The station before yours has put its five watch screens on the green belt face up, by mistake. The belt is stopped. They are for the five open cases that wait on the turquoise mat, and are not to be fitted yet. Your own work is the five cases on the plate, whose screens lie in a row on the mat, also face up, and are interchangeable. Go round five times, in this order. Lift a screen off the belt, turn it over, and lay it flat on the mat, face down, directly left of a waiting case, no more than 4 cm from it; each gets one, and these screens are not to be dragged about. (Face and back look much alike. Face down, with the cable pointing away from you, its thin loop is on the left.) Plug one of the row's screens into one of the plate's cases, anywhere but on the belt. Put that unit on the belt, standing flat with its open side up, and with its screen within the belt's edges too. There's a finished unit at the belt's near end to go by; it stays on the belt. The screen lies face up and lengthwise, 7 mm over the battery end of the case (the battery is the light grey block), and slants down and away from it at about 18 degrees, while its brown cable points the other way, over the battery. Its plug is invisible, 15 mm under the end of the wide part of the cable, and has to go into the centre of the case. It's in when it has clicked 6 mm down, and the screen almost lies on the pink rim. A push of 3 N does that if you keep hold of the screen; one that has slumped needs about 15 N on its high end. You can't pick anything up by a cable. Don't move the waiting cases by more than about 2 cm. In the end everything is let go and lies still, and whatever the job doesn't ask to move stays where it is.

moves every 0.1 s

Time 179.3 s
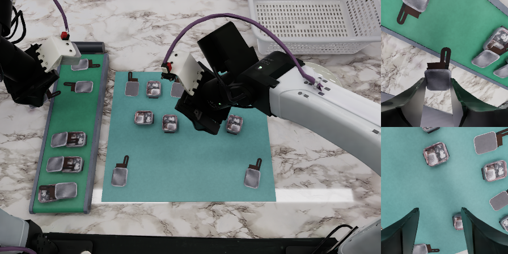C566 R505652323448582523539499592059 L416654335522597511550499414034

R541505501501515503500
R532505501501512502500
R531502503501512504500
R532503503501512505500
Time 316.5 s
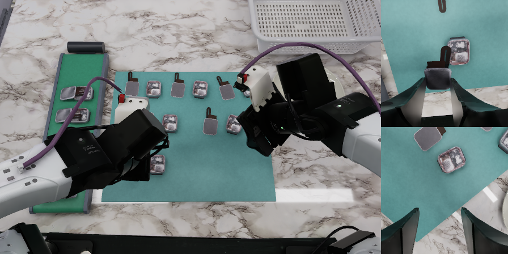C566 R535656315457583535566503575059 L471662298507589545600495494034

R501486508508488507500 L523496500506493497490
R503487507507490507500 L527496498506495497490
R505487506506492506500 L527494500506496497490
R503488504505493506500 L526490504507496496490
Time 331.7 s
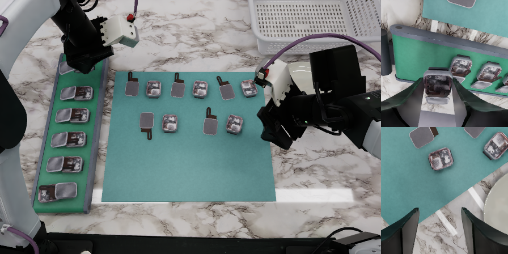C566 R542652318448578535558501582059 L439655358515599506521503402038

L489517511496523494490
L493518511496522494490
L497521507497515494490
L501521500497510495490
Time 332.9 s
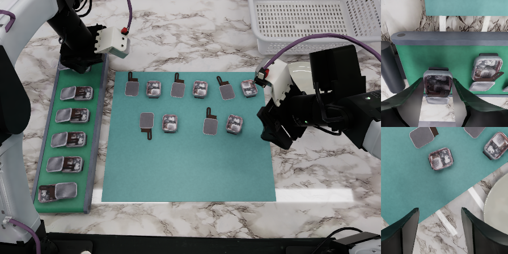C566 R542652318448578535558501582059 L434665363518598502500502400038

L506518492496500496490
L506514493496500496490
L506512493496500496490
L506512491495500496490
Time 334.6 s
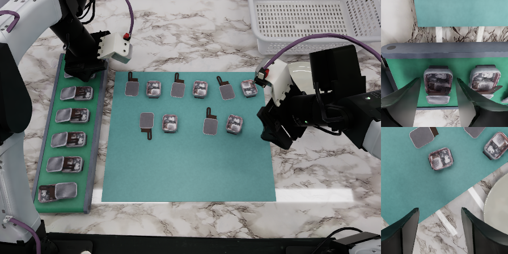C566 R542652318448578535558501582059 L436669361522598499500499400049

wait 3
L499495500
L499490500
L499484500
L499477501
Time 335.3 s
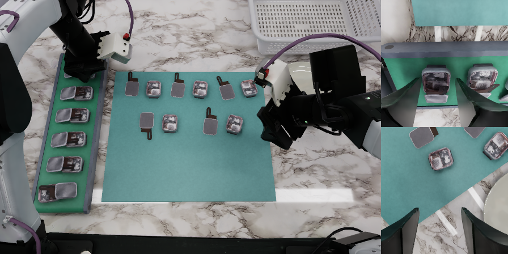C566 R542652318448578535558501582059 L436668361522598498500498400049

L499467503504500500500
L499460502506500500500
L499451500508500500500
L499438502511500500500
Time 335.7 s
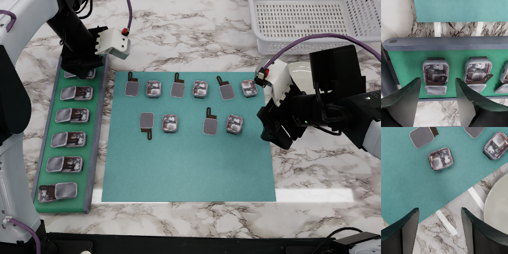C566 R542652318448578535558501582059 L436663360522598498500498400049

L499434504511500500500
L499437504509500500500
L499456500505500500500
L499474496
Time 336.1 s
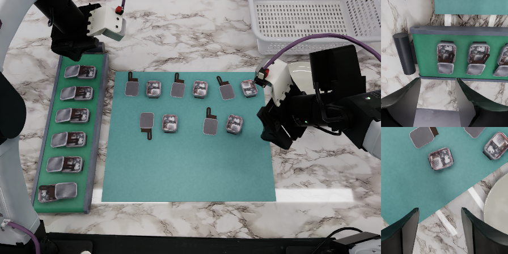C566 R542652318448578535558501582059 L436649363522597507500507400049

L498486494
L498488496
L499488499
L499487500503500500500
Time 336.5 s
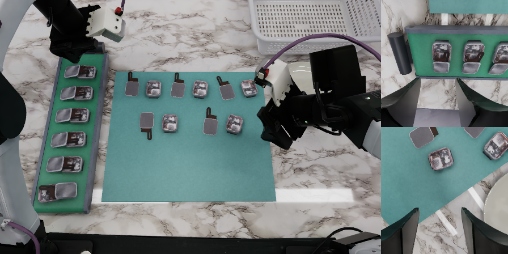C566 R542652318448578535558501582059 L436649361522597504500504400049

L499488501503500500500
L499488502504500500500
L499488502504500500500
L499491502503500500500
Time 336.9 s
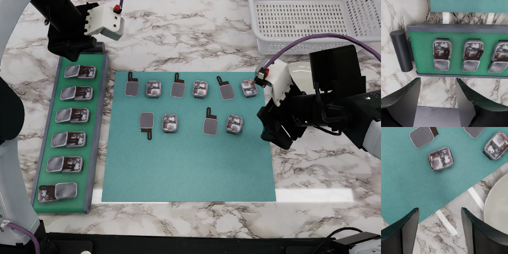C566 R542652318448578535558501582059 L436646361522597506500506400049

L500496502
hold
L500504500
L500504500
L500504500
L500504500
L500504500
L500504500
L500504500
L500504500
L500504500
L500504500
L500504499
L500504499
L500504499
L500504499
L500504499
L500503499
L500503499
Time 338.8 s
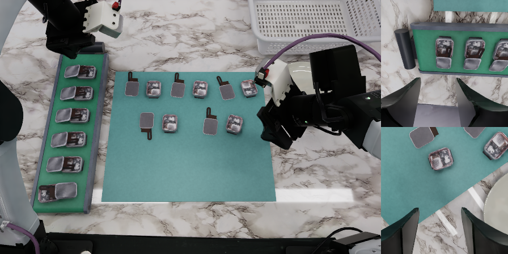C566 R542652318448578535558501582059 L436645362522597508500508400049

L500503499
hold
hold
hold
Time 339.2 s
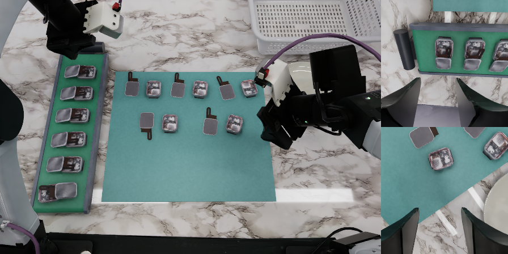C566 R542652318448578535558501582059 L436645362522597507500507400049

hold
hold
hold
hold
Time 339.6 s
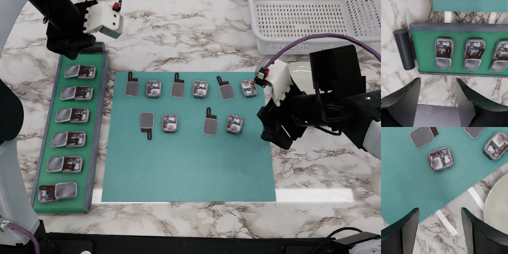C566 R542652318448578535558501582059 L436645362522597507500507400049

done
